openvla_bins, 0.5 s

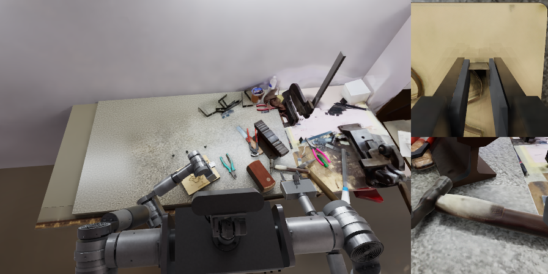R 456 198 1234, -6 -56 83, 100 -10 1, 80. L 24 202 1291, 25 39 88, 52 71 -47, 11. Camera 1246, -2 -53 -85

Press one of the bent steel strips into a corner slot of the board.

128 128 128 128 128 128 255 128 127 128 127 129 127 83
